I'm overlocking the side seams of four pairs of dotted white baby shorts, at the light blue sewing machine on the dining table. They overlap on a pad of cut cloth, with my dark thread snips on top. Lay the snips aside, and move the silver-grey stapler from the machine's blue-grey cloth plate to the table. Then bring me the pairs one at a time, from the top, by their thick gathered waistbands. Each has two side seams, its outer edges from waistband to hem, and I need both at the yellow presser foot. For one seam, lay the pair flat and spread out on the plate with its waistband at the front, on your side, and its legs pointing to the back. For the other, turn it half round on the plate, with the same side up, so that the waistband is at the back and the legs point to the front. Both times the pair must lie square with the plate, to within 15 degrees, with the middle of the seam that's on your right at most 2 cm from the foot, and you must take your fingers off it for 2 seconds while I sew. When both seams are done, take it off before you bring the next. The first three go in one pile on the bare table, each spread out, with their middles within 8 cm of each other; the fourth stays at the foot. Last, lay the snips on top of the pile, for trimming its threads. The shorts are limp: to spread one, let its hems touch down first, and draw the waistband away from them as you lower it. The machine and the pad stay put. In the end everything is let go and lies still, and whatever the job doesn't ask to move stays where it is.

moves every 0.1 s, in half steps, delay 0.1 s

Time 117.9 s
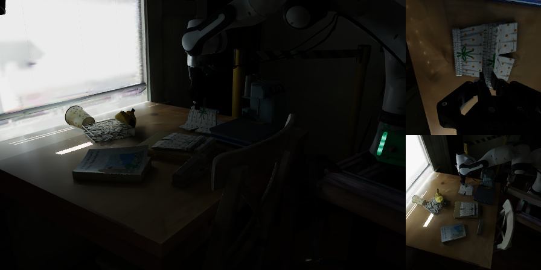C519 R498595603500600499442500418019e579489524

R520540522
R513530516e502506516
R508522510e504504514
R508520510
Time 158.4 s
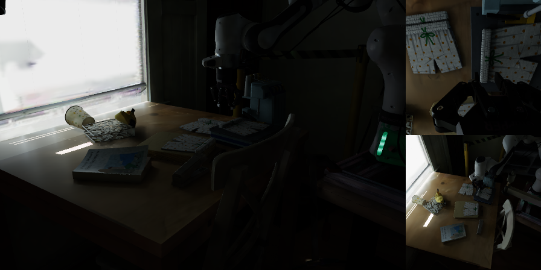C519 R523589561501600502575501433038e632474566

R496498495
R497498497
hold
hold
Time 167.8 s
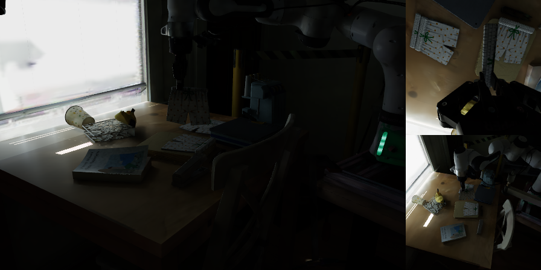C519 R481563554497600500483499401019e602501564

R498504496
hold
hold
hold
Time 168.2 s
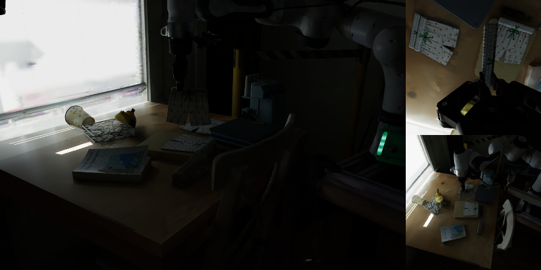C519 R481563554497600499483499401019e602502564

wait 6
R500498504
R500498506
R500498506
R500498506
R523492499
R544486490500504500490
R570478480
R590470471500506500490
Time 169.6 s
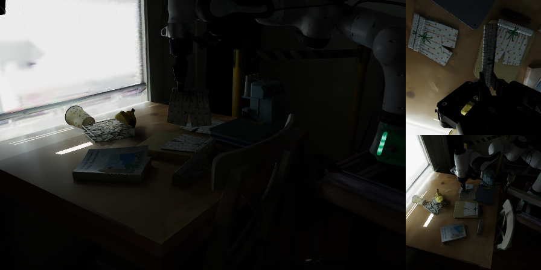C519 R483563552497600499485499401019e604501565

R603466466500508500490
R609466461501508497490
R615466459501508497490
R614468457500508496490
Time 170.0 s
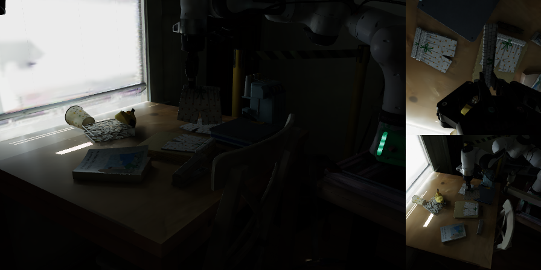C519 R493560549497600499483499401019e613499571

R617468458500510496490
R618468460500510496490e591454521
R618468462502510495490e591454516
R616466462502510495490
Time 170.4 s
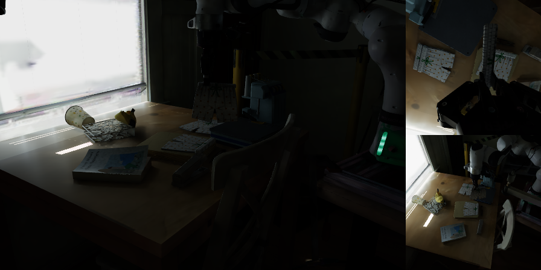C519 R507556543497600499482498402019e624496575

R615466463503510497490
R612466462503510497490
R609468465503510497490
R602470468501510497490
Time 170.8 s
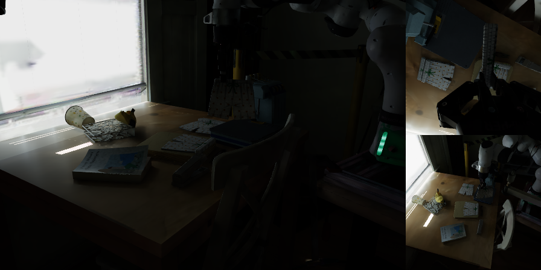C519 R520552537498600499479499402019e634493577

R592472472501508497490
R581476477500508496490e562476498
R567480483500508496490e549478497
R556482488502508495490
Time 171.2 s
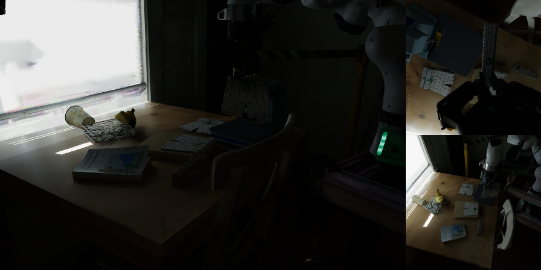C519 R531550533498600499478499402019e643491578

R547482489503508497490
R541482489501506497490
R540482492501506497490
R539482495501506497490
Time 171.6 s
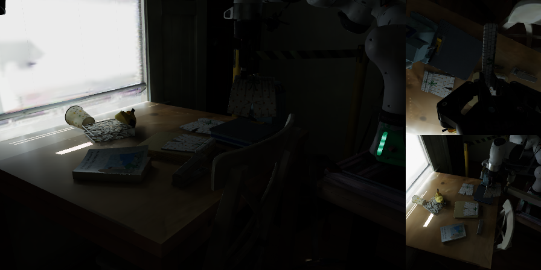C519 R535549531498600499478499403019e647490577

R539482495500508496490
R538482493500508496490
R534482494500508496490
R529484497501506497490
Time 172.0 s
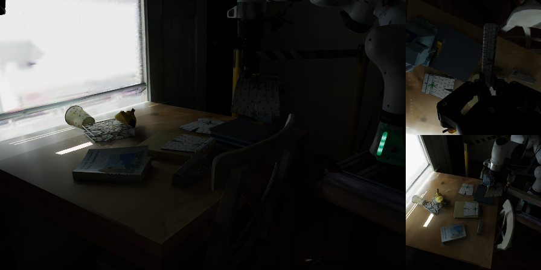C519 R538548530498600499477499403019e649490577

R524486501501506497490
R522486502501506497490
R520488502501506497490
R520486500501506497490
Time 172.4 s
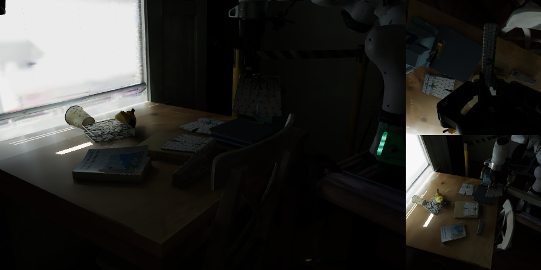C519 R539548530498600500477499403019e649489577

R518488501
R512492502
R507496501
hold
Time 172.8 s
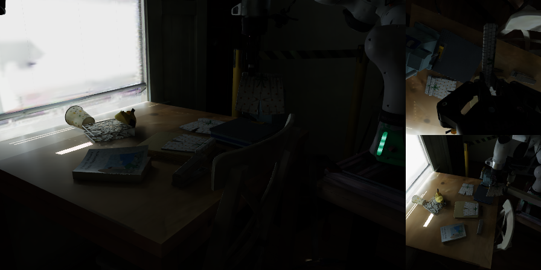C519 R541546530499600500475500403019e651489577

hold
hold
Re504474488
Re512448476
R496502502e519424462
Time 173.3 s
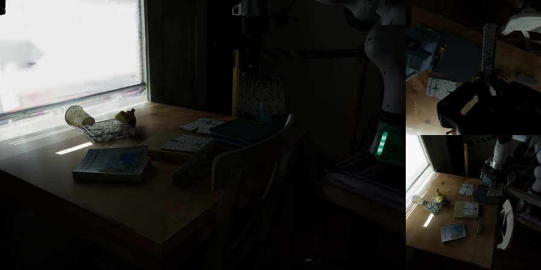C519 R542546530500600500474500403019e652487576

R493502503e522408450
R492504508e523400441
R495506509e520400433
R496504506e515404431
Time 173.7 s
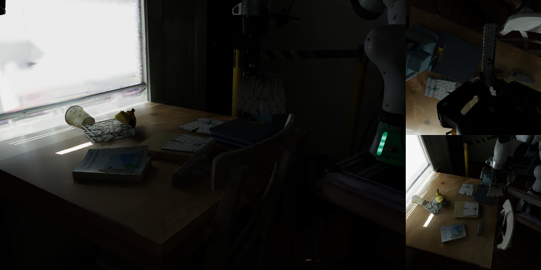C519 R542546529499600499474499404019e655477571

R497502503e511412428
Re509420429
R497496497e507428428
R498494496e509434427
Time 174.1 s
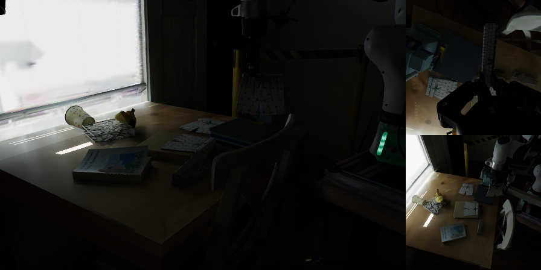C519 R541547531500600501474501403019e656464560

R500492496e508438425
R500494496e506442422
R499496498e503444419
Re498448416
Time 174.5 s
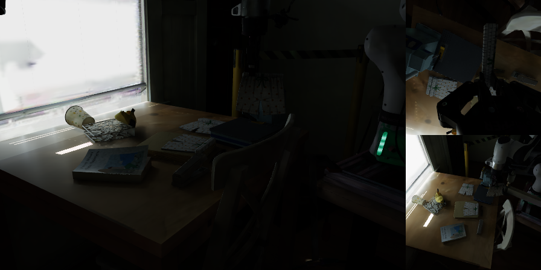C519 R541546530500600501474501403019e657454549

Re494450414
Re491454411
Re490458409
Re488462408
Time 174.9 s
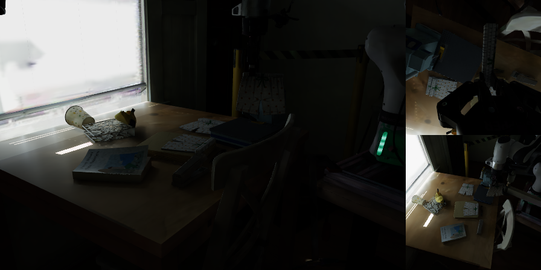C519 R542546530500600501474500403019e657447536

Re487466406
Re485472407
Re484476405
Re482480406
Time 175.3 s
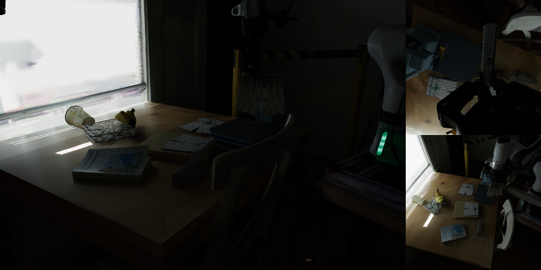C519 R541547530500600501474501403019e655441522

hold
hold
R500494496
R500492494
